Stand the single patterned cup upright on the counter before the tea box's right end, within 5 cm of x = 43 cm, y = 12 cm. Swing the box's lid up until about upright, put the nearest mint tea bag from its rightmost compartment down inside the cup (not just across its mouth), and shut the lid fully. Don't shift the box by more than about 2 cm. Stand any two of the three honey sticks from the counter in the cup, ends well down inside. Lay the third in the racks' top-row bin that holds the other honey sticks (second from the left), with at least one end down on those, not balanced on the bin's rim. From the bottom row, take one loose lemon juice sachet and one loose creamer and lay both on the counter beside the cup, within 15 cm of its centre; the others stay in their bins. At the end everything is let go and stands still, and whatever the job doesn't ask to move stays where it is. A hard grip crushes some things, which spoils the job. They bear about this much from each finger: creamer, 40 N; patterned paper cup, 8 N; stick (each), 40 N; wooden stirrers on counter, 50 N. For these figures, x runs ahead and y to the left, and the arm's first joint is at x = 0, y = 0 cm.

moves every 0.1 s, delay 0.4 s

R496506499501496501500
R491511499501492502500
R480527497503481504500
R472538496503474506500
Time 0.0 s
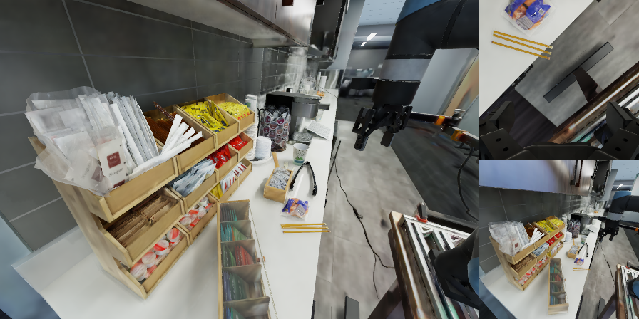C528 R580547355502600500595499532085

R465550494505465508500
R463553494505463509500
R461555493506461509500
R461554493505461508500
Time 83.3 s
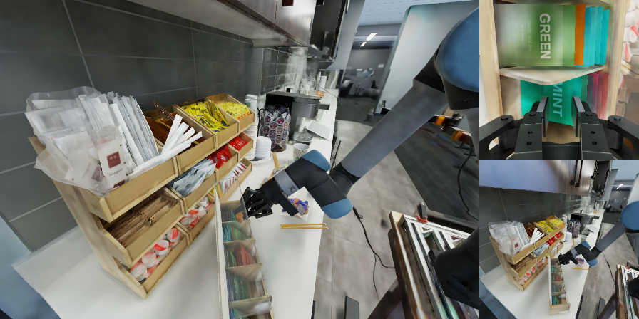C528 R495608355424564488437423490023

R498494499505500473500
R498495499504500473500
R498496499503499479500
R498496498502499485500
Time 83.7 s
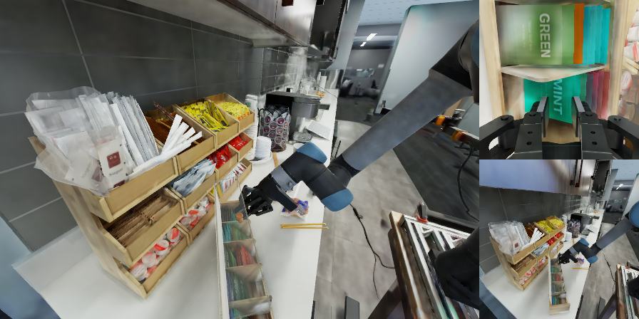C528 R495607355434574489427433489023

R499498498502500494500
R498498498
hold
hold
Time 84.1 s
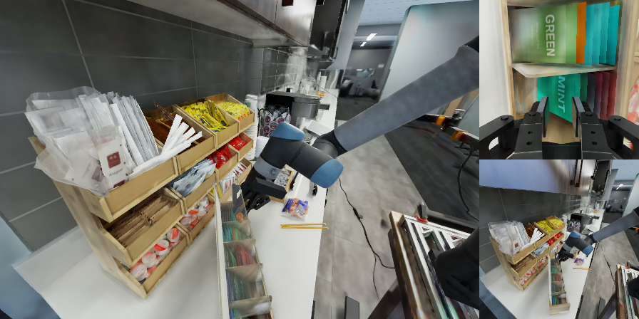C528 R495605355459591493410459486023

hold
hold
hold
hold
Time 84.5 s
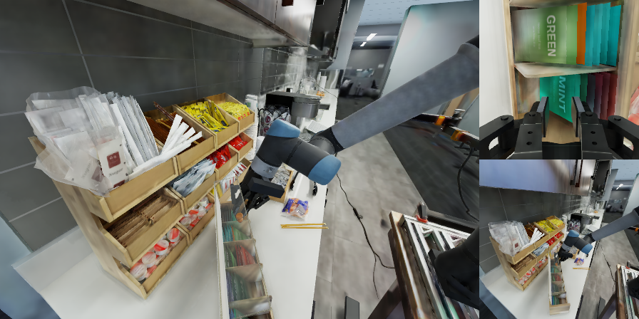C528 R495605355463593494409462486023

hold
R500501501499500504500
R500502501498500508500
R501504501497500519514
R502505500496500526514
R503507500495500532514
R502508501495500532500
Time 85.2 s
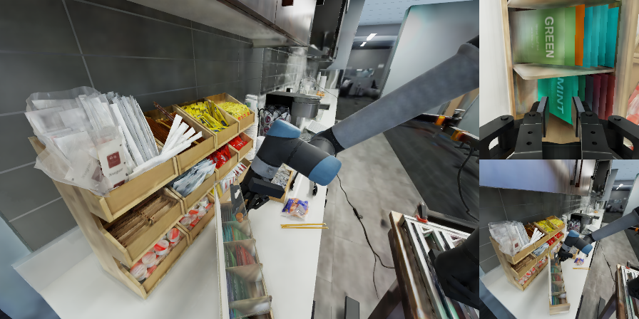C528 R495605355460592494410460486023

R499509501495500529500
R497510500495500525500
R496509500496500518500
R497508500497500514500
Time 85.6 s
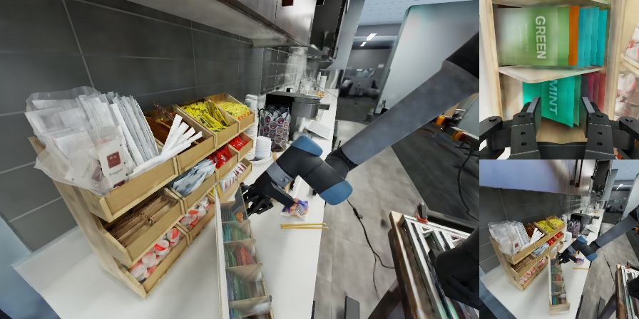C528 R495606355433573490428432488037

R499506501498500507500
R500505501499500503500
R501505501
R501505501
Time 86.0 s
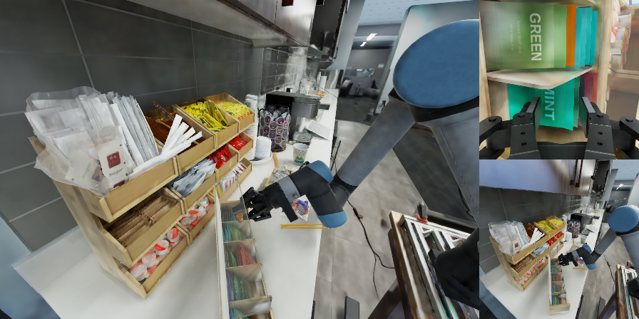C528 R493608354414549486452413492037

R501506501
R501507501
R501507501
R501506501
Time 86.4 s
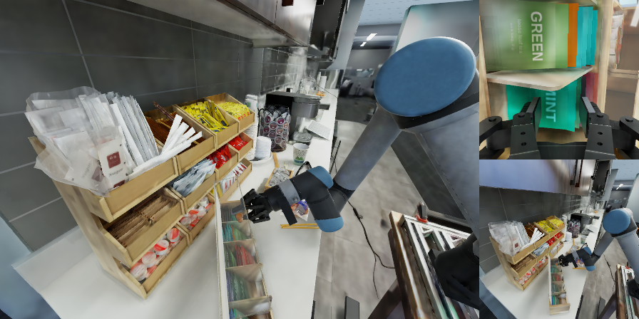C528 R493609355412545486456411492037

R501505501
R501505501
R501504501
R501503501
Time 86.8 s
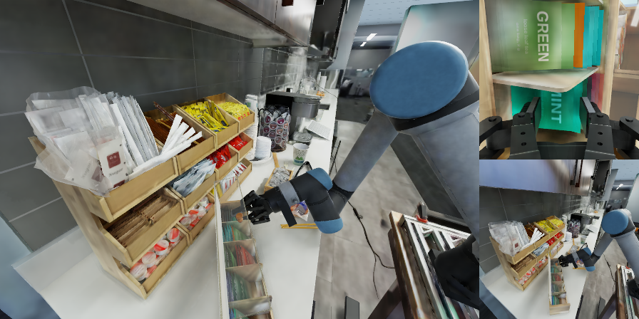C528 R493611355412545486456411493037

R501502501
R501502501
R500502501
hold
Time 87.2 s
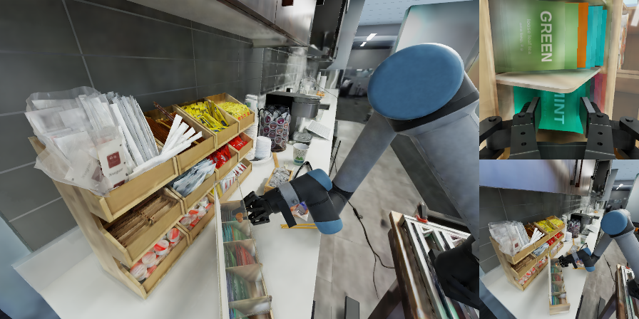C528 R493611355412545486456411493037

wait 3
R501500500
R501501500
R502501500
hold
R502500500
R503500500
R504500500
R505500500
R504500501
R504499501
R503499501
R502500500
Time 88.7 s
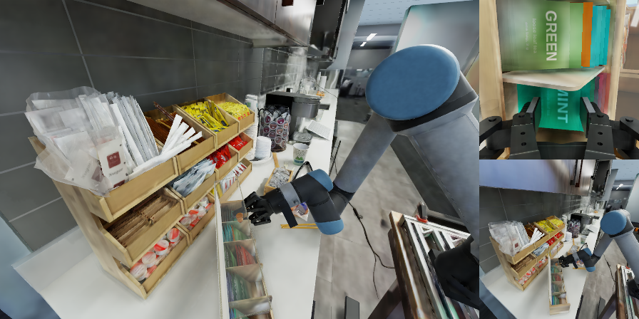C528 R494612355412545486456411493037

hold
hold
R501499500
R502499500
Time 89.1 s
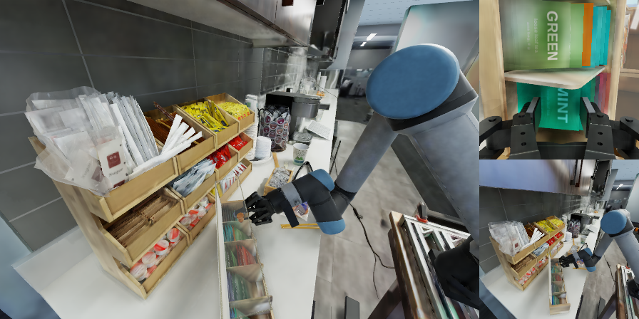C528 R495612355412545486456411493037

R502499500
R502499501
R502499501
R502499500
R502497500
R501495500
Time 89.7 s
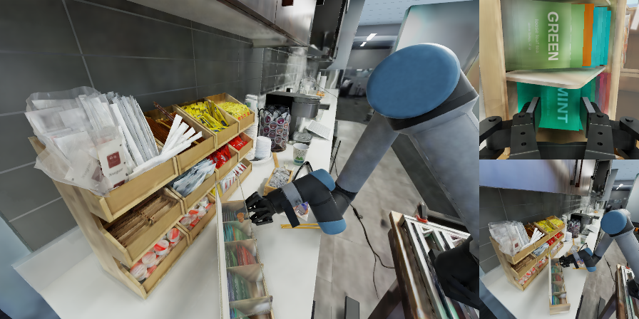C528 R496612355412545486455411493037

R501494500
R500493500
R500494500501500496500
R500493500501500493500
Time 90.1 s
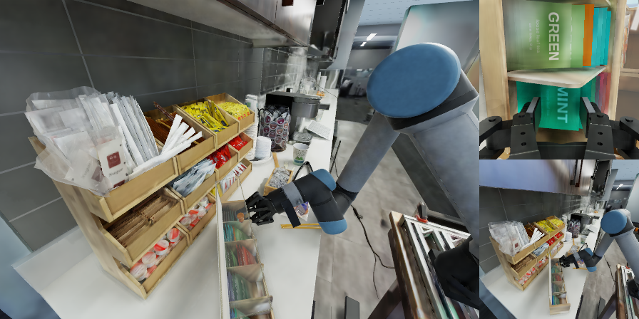C528 R496612355412545486455411493037

R500491500503501484500
R500489499504501478500
R498487498505500473485
R496488498505499473485
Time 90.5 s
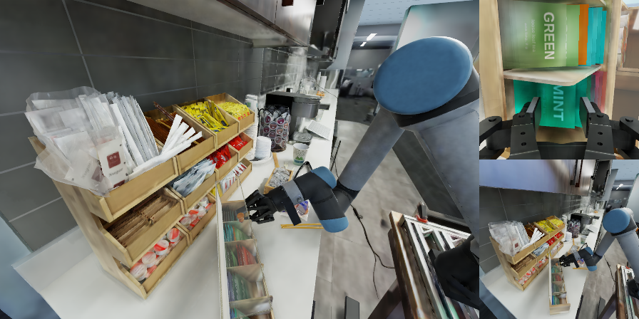C528 R496610355413548486453412493037

R495489499504499480486
R496491499503500486500
R497494499501500494500
R497496498
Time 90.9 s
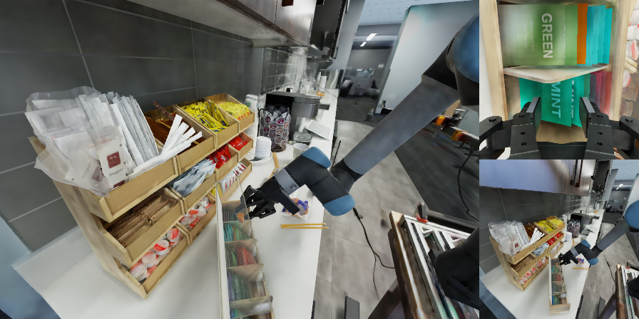C528 R497608355430571489430429490030

R498497499
R498497499
R498497499
R498497499
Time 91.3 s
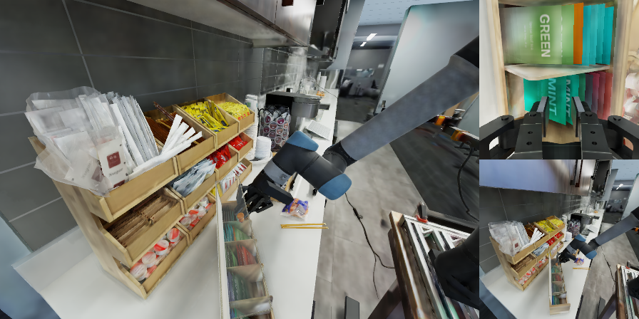C528 R496606355444582491419443489022

R499497499
R499498500
hold
hold
hold
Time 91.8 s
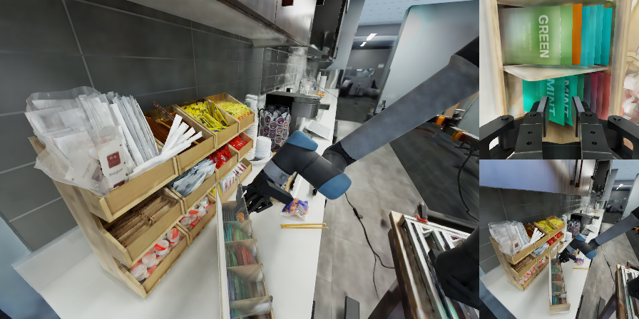C528 R496606355444582491419443488022

hold
R500501499501500496500
R500501499502500491500
R500501500502500488500
R500500501502500488500
R500501500501500492500
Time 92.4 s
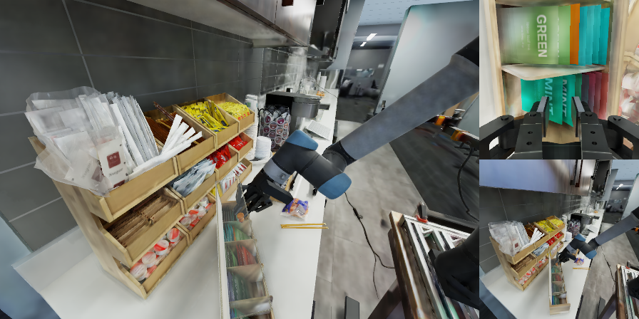C528 R495606355444582491419443488022

R500501500501500497500
R500503500
R500505501
R501507501
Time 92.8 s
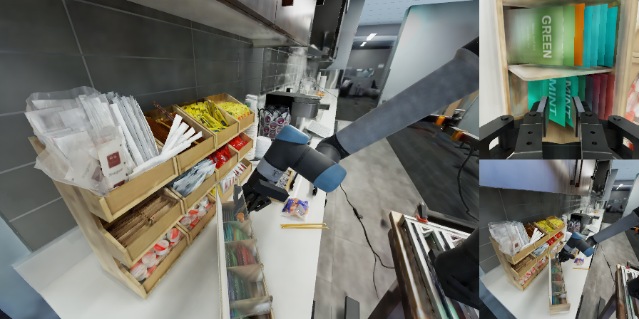C528 R495606355455589493412455487022

R501507500
R502506500
R502506500
R502505500
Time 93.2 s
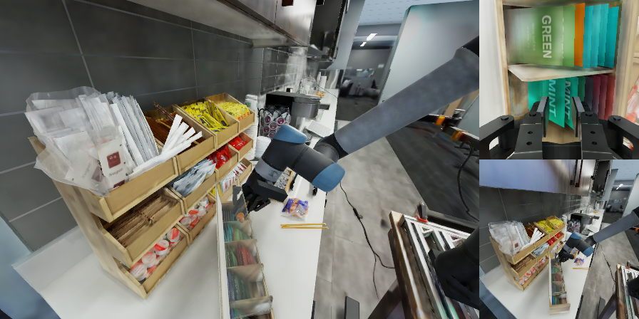C528 R495606355456589494412455486022

R502505501
R502504501
R502504501
R501503500
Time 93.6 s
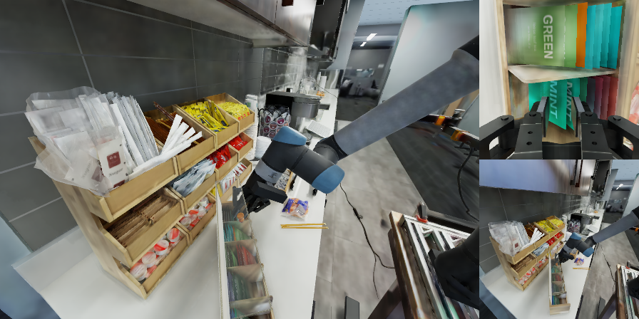C528 R495607355456589494412455486022

R501503500
R501503500
R501502501
hold
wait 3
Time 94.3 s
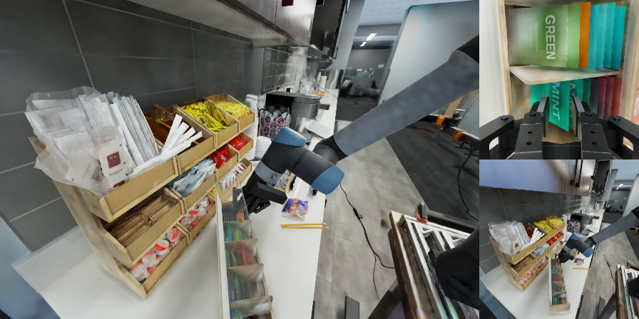C528 R495608355456590494411456487022

R502500500
R505499501
R507499501
R507497502
R507497501
R506496501
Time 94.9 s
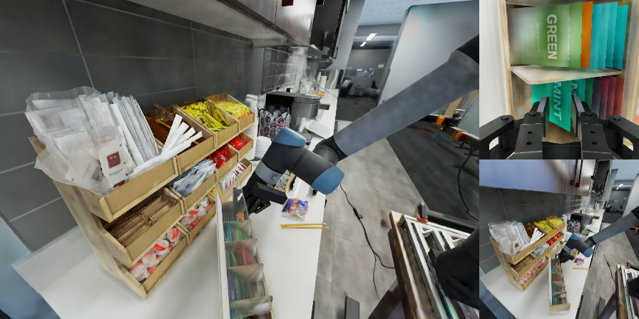C528 R496609355456590493411456487022

R504497500
R501497500
R500497500
R499497501
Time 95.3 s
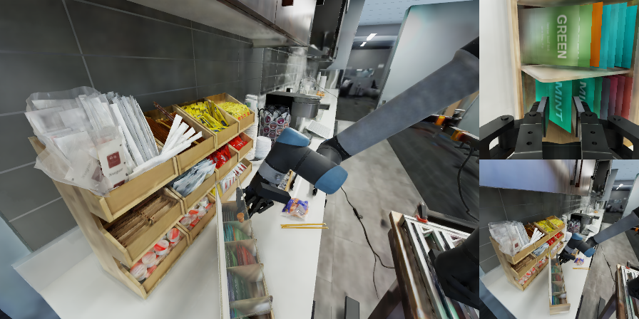C528 R498609355457590493411456487022

R499497501
R500498500
hold
hold
hold
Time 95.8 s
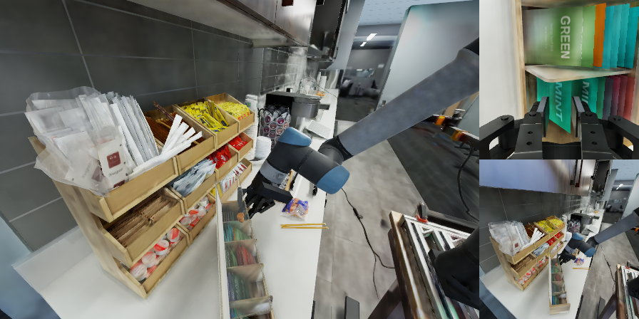C528 R499609355457590493411456487022

hold
R499501500500500499500
R498502500
R496504500500500497500
R496506499500500496500
R498505499501500492500
R501504499502500488500
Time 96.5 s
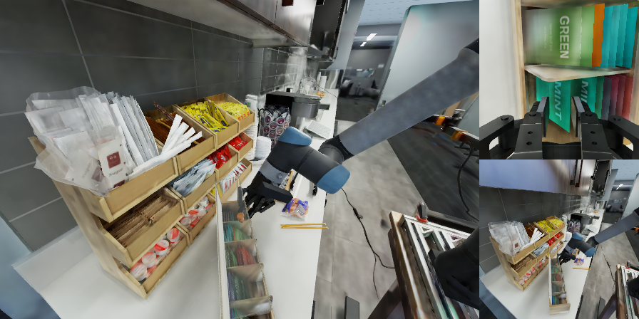C528 R499608356457590494411456487022

R504502499502500485500
R505501499502500485500
R506501499501500487500
R506501499501500489500
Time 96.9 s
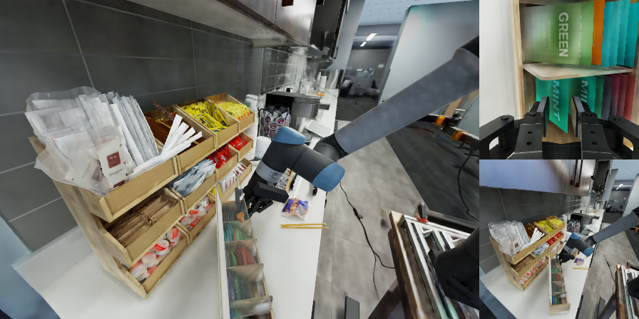C528 R498609356462592494409462486022

R504502498501500493500
R503502498500500497500
R501503498500500499478
R500502498500500500478
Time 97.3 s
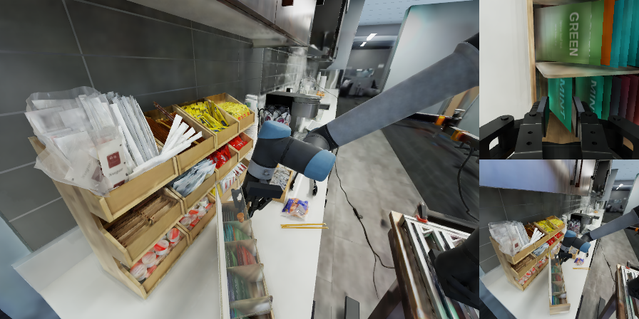C528 R500609356478598497403478486022

R500502499500500499478
R500502498500500500493
R500502499
hold
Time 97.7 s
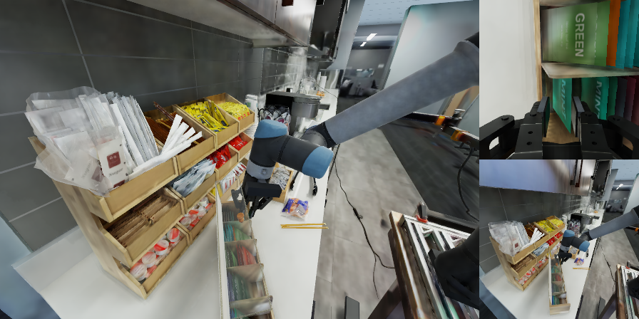C528 R501609356482598497403482486014

hold
hold
hold
hold
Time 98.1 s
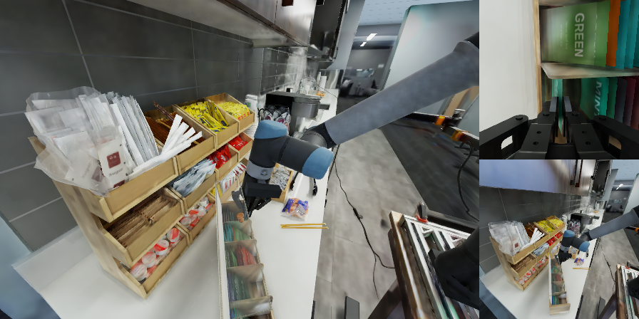C528 R501609356482598498403482486004

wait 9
R503497500499500503496
R506494500498500507496
R510487502498500514496
R511483503498500518496
R512481504498500516496
R512482504498500511496
R518479505500500498496
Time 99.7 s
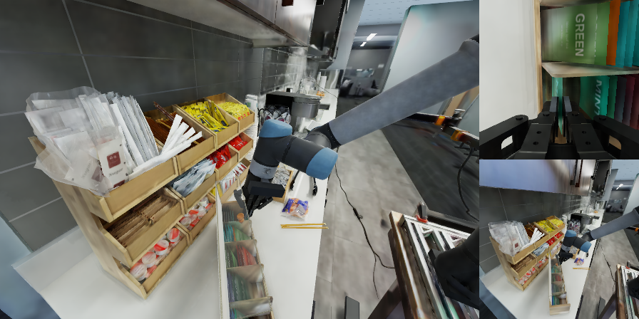C528 R502608356477597496404476486004

R524476505502500489496
R528466506503500484496
R528460505503500486496
R530458513501506490496
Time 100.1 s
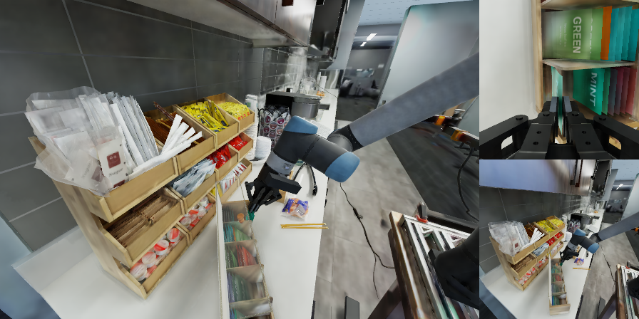C528 R506602357461592494409461487004

R532463521501512492496
R537473536499525496496
R541479545499533497496
R544486551498540499496
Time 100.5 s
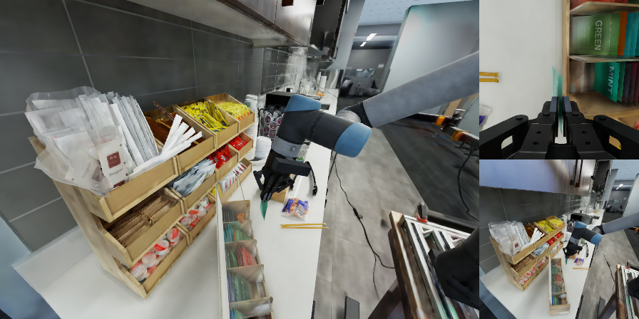C528 R516591359478597496403477487004

R544488550498540499496
R543490549498540499496
R543489550498539499496
R542490552498539499496
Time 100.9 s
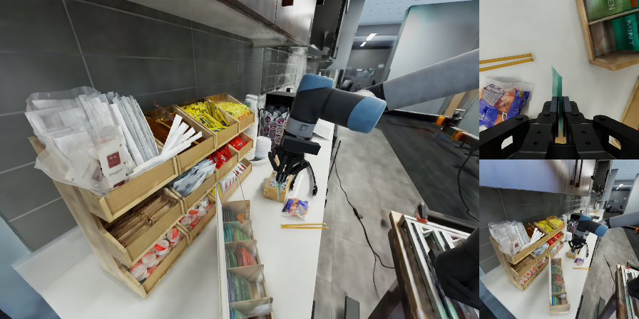C528 R530582371483599501403483518004

R541491555498540499496
R539492558498540499496
R537493561498540499496
R535495564498539499496
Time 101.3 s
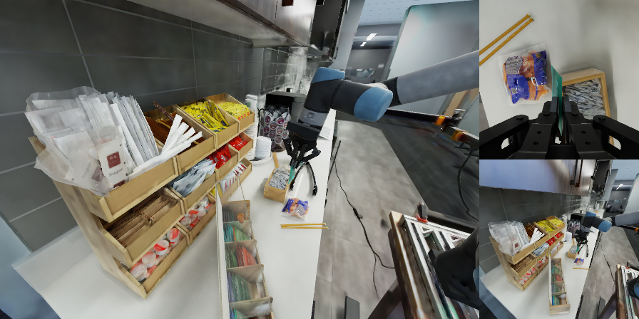C528 R545578389486599506423486562004

R534497566498539499496
R532498569498539499496
R531499571498539499496
R528501573498540499496
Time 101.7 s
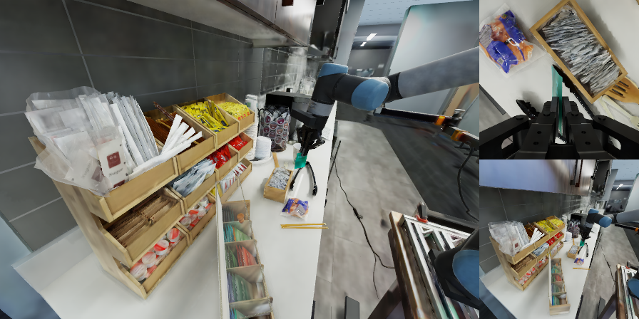C528 R558576410491599509462489592004

R526502573498540499496
R525502573498539499496
R525502573497538499496
R523502567497534499496
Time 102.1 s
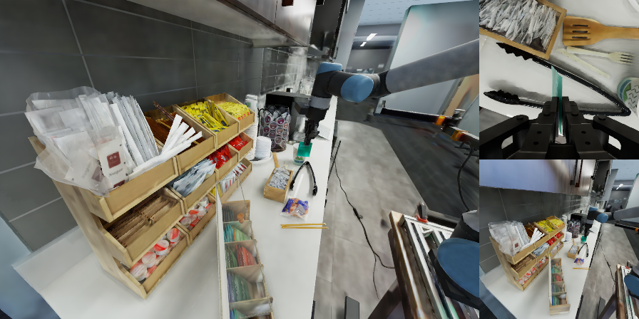C528 R569575435497600509510492599004

R521502560498531499496
R515502541499521499496
R511502528499514499496
R505501512500506500496
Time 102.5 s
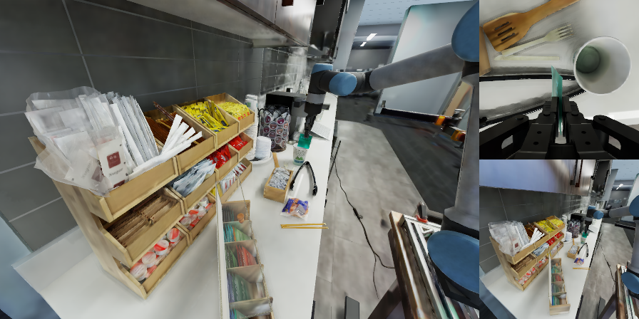C528 R578576461502600506555494583004

R504500507500503500496
R502500501
R502499501
R502500501
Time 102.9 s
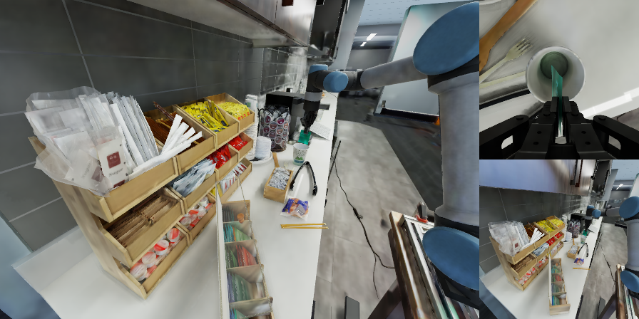C528 R582577475504600504574495567004

R502499501
hold
hold
hold
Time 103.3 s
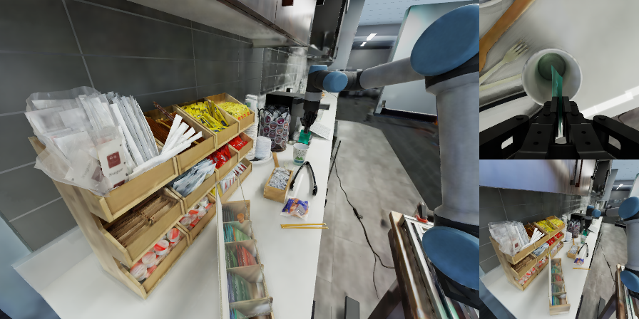C528 R583577475504600504575495566004

R499507502
R497515503
R497530502
R498540500
R498547499
R498546499
R498537499
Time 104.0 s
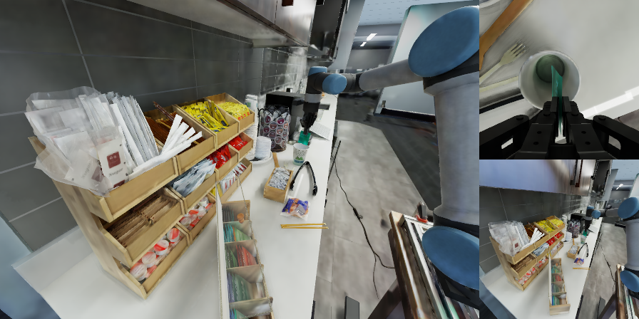C528 R583580476504600504575495565004

R499528498
R499520498
R499518498
R498512499500500500514
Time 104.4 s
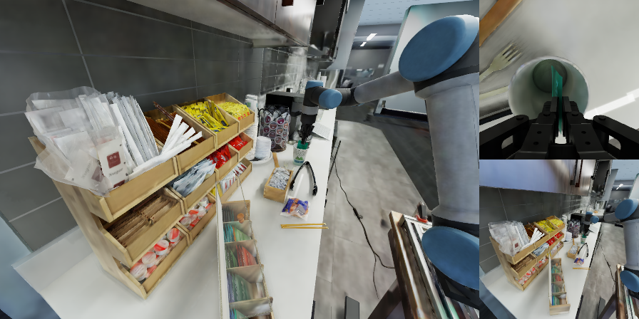C528 R582595477504600504576494565004

R498507499500500500514
R499503498499500500514
R499503498
R499503498
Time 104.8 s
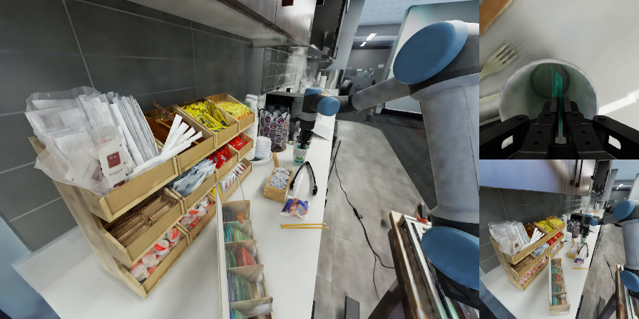C528 R582601477504600504576494565004

R499502499
hold
hold
hold
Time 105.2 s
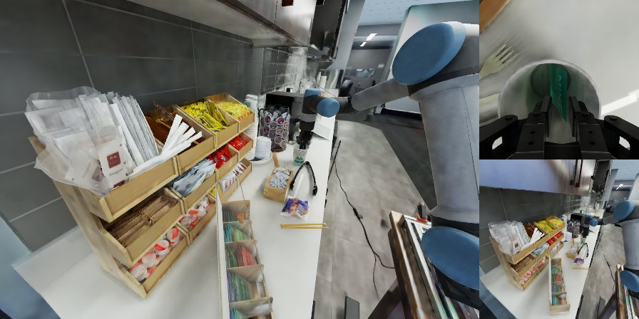C528 R582602476504600504576495565018

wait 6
R500493500
R500487500
R500476500501500500500
R500470499503500501500
R503474492509501507513
R507484486515503513513
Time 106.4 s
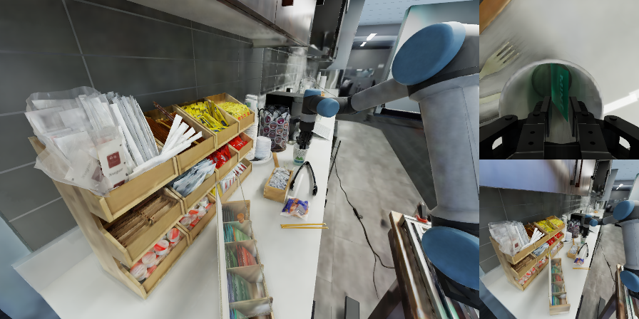C528 R582602476504600503576495565018

R512493478522504519530
R514494476526505522518
R514499474529505524539
R513502477530506525526
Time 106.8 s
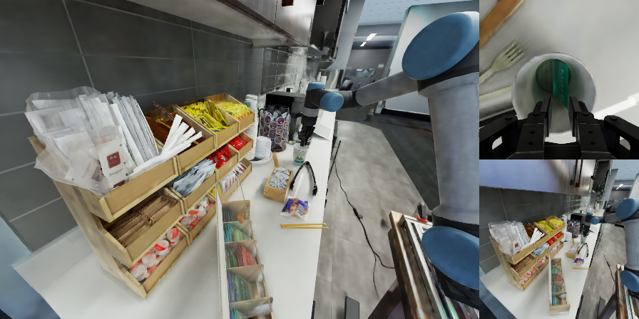C528 R583594474499600509576495565024

R509514485531506524529
R505521494529505522516
R503519499520504514507
R499524505518503512509
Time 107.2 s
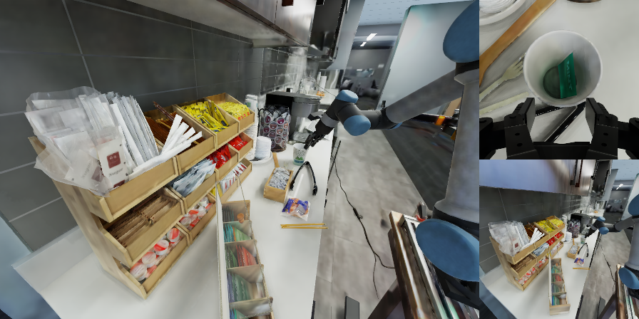C528 R586595465474588540581497559054

R496529513519504512508
R491531520516503511508
R489518524510502506500
R487506527503501502500
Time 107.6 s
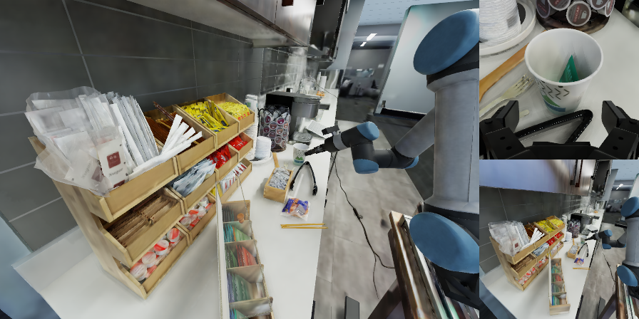C528 R588601462458563566584499554077

R486504527
R488502524
R490502520
R495501511
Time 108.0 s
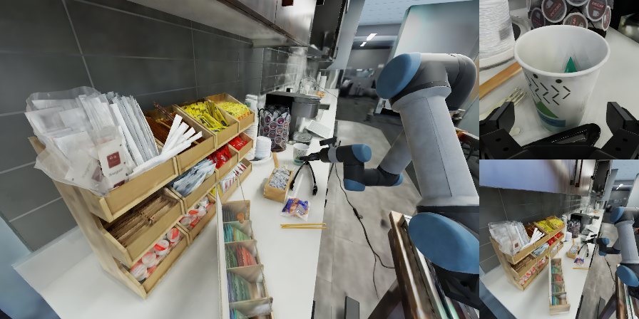C528 R584610469454546576586500552085

R498500505
hold
hold
R501499501500500500494
